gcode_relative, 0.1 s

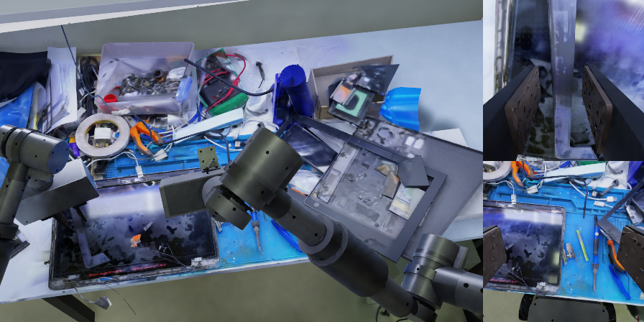R 402 65 240, 57 6 -82, 10 -99 0, 78. L 461 358 30, 0 -2 -100, 28 -96 2, 29. Camera 39 61 912, 50 -7 -86, -14 -99 0

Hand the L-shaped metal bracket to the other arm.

T2 G91 G1 X0.0 Y0.0 Z-1.4 A0.0 B0.0 C0.0 S29.0
